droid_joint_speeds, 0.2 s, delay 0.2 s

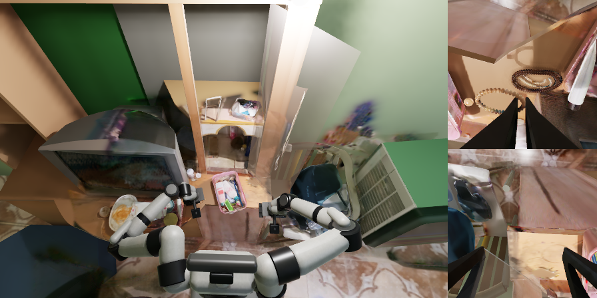R joints -80 62 -104 -107 -58 -28 -33, 324 -216 119, 15 1 -99, -1 100 1, 79. L joints -12 58 -24 -128 -50 -37 -84, 381 169 102, 12 3 -99, -27 96 -1, 8. Camera -108 -20 1325, 56 4 -83, 4 -100 -1

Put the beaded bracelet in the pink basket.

[0.00, 0.00, 0.00, 0.00, 0.00, 0.00, 0.00, 0.11, -0.21, -0.54, -0.22, 0.31, -0.18, 0.00, -0.24, 1.00]
